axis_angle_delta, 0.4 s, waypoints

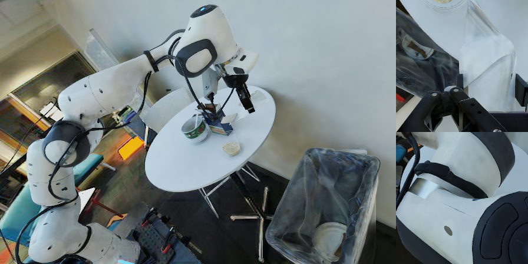R 686 -339 151, 14 12 -98, 76 62 19, 60. Camera 239 -762 519, 39 77 -50, 60 -63 -50

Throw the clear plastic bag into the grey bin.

position: 0.0 -7.0 -1.7; rotation: -0.84 -0.11 0.53 8.5; gripper: 2.1
